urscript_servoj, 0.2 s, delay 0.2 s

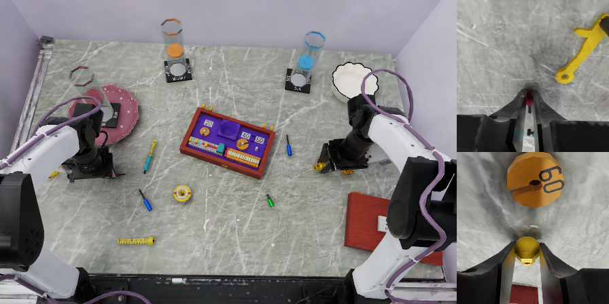R joints -3 113 76 -55 0 79, 341 -291 19, -3 0 -100, -99 -13 3, 25. L joints -1 102 61 -52 -8 -100, 299 289 16, -3 14 -99, 99 15 -1, 8. Camera 11 12 851, 40 -4 -92, 1 -100 5
servoj([-0.0561, 1.9701, 1.3209, -0.9605, 0.0068, 1.3829]) # right
rq_move(182) # right
servoj([-0.0112, 1.7795, 1.0703, -0.8993, -0.1438, -1.7439]) # left
rq_move(232) # left

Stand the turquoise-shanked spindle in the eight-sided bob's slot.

servoj([-0.0660, 1.9620, 1.3101, -0.9358, 0.0048, 1.4069]) # right
rq_move(223) # right
servoj([-0.0088, 1.7562, 1.0483, -0.8987, -0.1605, -1.7483]) # left
rq_move(255) # left
